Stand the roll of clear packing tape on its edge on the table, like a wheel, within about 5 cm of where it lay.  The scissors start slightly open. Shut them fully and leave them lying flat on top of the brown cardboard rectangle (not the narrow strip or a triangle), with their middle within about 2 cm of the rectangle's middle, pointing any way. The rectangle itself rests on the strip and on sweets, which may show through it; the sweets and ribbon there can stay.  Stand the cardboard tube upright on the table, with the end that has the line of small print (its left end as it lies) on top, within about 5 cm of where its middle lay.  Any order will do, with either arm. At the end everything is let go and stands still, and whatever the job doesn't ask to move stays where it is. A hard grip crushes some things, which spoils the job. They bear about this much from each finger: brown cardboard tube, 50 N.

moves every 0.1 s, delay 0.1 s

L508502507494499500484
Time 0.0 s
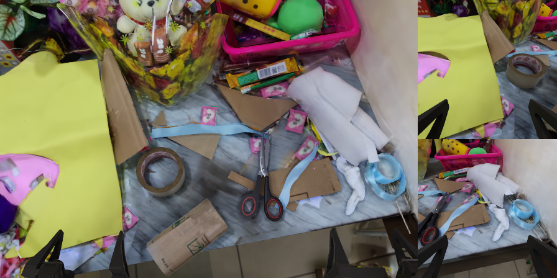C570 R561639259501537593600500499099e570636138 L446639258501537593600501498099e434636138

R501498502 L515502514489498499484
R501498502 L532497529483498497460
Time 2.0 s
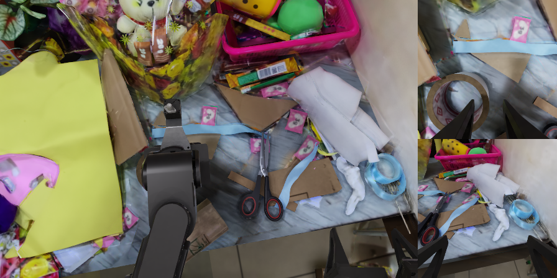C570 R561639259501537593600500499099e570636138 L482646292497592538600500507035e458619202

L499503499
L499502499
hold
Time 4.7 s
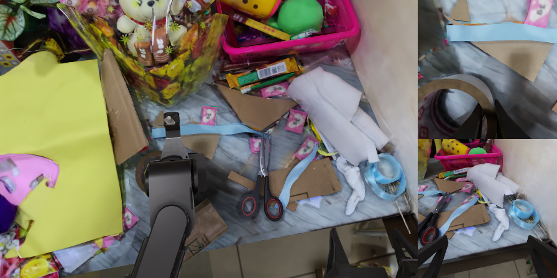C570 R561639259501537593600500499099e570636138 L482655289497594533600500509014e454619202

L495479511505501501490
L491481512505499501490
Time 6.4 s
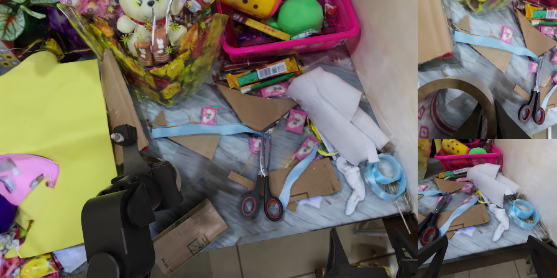C570 R561639259501537593600500499099e570636138 L477638284530577556589456513014e445628187

L487497491511493475490
L489504492510493475490
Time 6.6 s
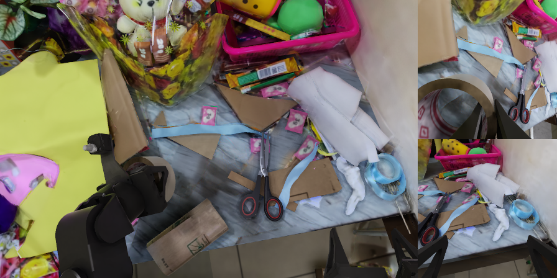C570 R561639259501537593600500499099e570636138 L473635284541565564579440511014e444631181

L493506493510493474490
L497507495510494473490e508510471
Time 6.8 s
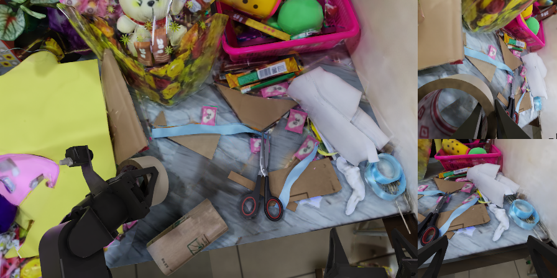C570 R561639259501537593600500499099e570636138 L471634283548550572566425508014e445633175

L497511495508494474490e506508475
L493518496507495476490
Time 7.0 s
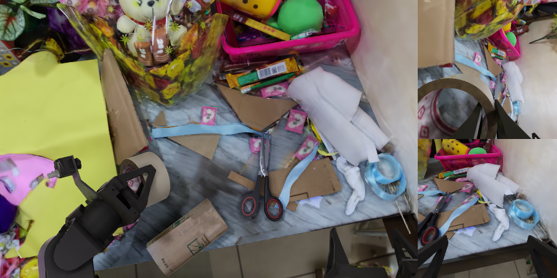C570 R561639259501537593600500499099e570636138 L471631284554532578550414501014e446634171

L491521496506494474490
L495525496504494474490
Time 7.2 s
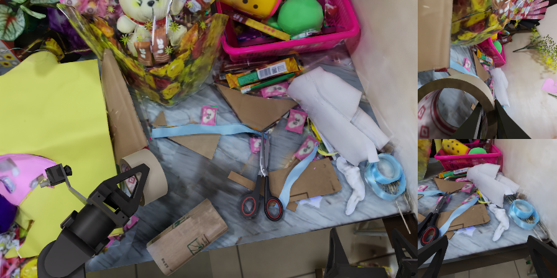C570 R561639259501537593600500499099e570636138 L467631284555516582535406494014e447635168

L500523496505496474490e509503489
L502531496501497482490e499502492
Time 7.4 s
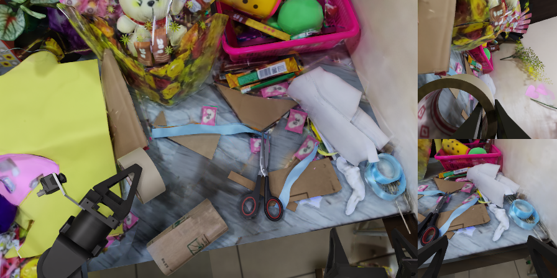C570 R561639259501537593600500499099e570636138 L466630284554497584516402487014e449636167

L503541496497499492490
L504538494496501497490
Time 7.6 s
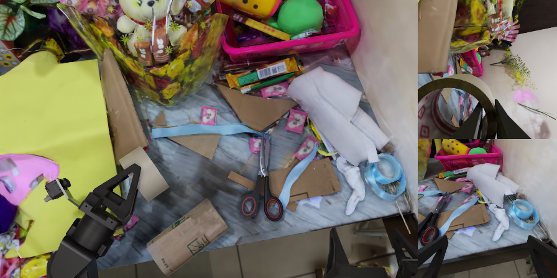C570 R561639259501537593600500499099e570636138 L466634284552493585510402486014e449636166

L502532495495501499490
L501521496496500499490
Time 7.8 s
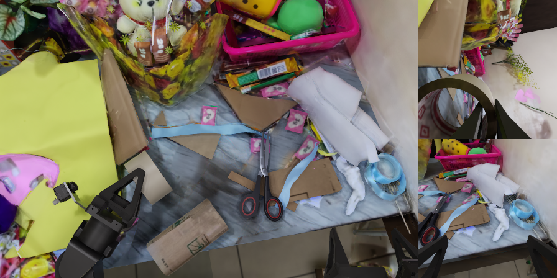C570 R561639259501537593600500499099e570636138 L467638284552494585509401487014e449636166

L501516496497500499490e492500497
L502512496e493500497
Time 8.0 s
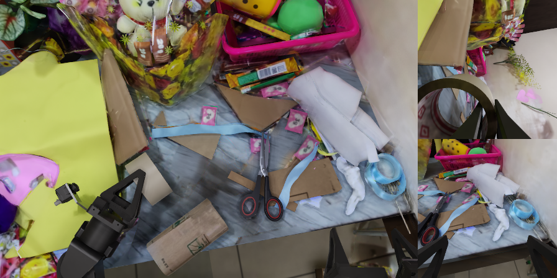C570 R561639259501537593600500499099e570636138 L466638285551493586508401488014e448636166

L503514495497502501490
L502515495497501500490
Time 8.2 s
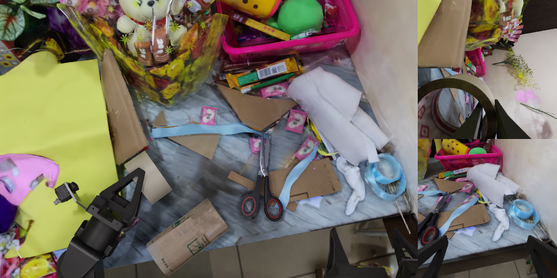C570 R561639259501537593600500499099e570636138 L466638285552494585509401487014e447636166

L503515494497501500490
L502512495
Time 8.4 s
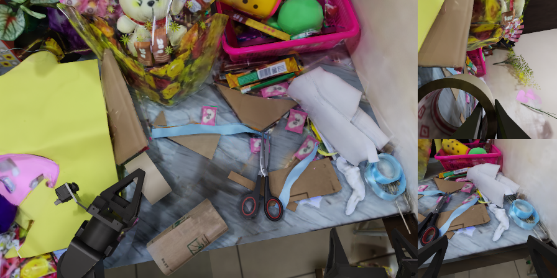C570 R561639259501537593600500499099e570636138 L466640284552495585509401489014e447636166

L501506497
L501503500
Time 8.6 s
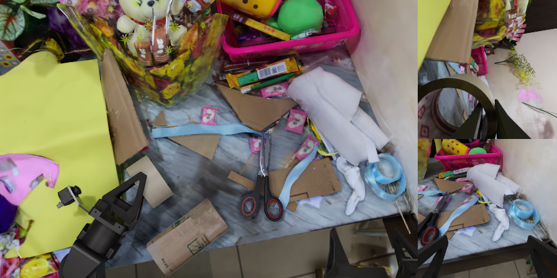C570 R561639259501537593600500499099e570636138 L467641283552495585509401489014e447636165

L501503500
L500503500
L500503499
L500503500
L500502500
L500502500
L500502500
L500502500
L500502500
R494503510 L500502500499500500529
R487506519 L500502500499500500529
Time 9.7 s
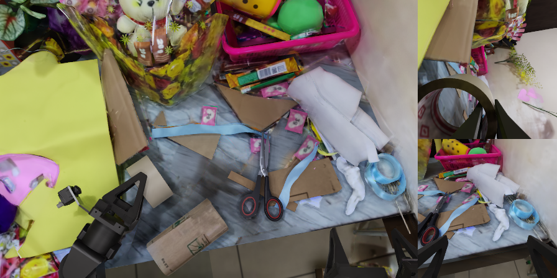C570 R561639259501537593600500498099e570637139 L467641283552496585509401489018e446636165

R474510538499500500488 L500500499500500500524
R463512549498499501488 L500493500502500500506
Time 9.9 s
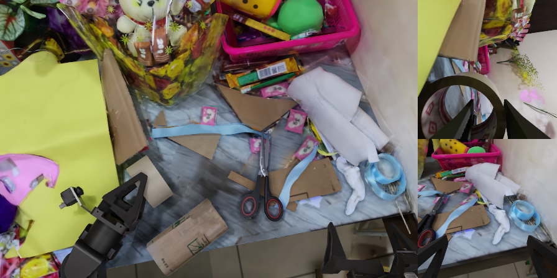C570 R558641265503537593600499497094e567637145 L467644283552497585508401492041e446636165

R457515556498499502484 L496492493e490501492
R459518555498500501491 L491492485e487502484
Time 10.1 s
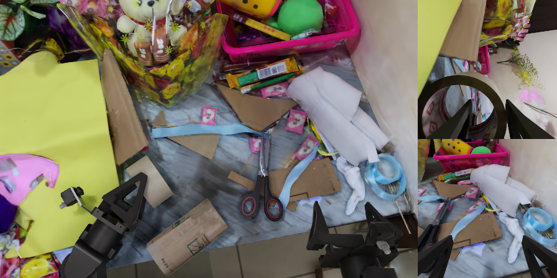C570 R551642276503537593600500497082e562637155 L467643283553497585507401492042e445636164

R457522554495499501485 L487492479
R456522553493499500491e482483562 L488488480
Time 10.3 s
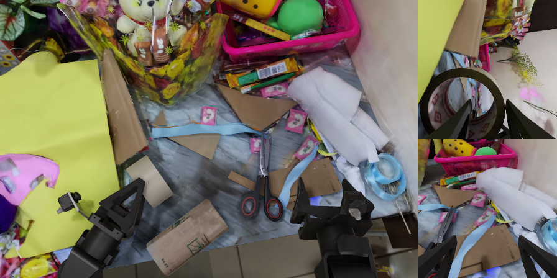C570 R544646286503539592600501497072e558635166 L465644278553499585509401493042e443636161

R455519549486501499484e481476566 L487486494503499500500
R451519544479500499490 L482486506504499500500
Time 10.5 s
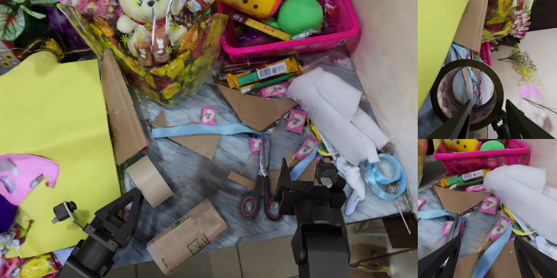C570 R538649296505546589600499495062e554631179 L464644276553498584509401493042e442637158

R457509520473502500491 L478489506503499500500
R467503498467503499500 L477491504
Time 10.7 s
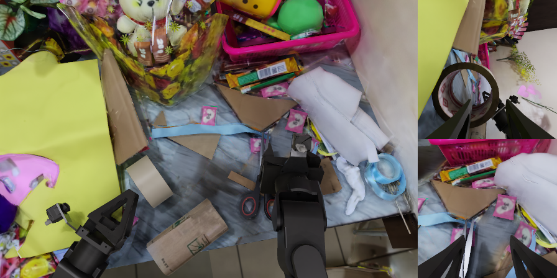C570 R529652301506564577600499493055e550626189 L460643276554497584509401491042e440637158

R483494482468504498500e496480529 L485492502
R491490477469504498500e504480529 L492494503
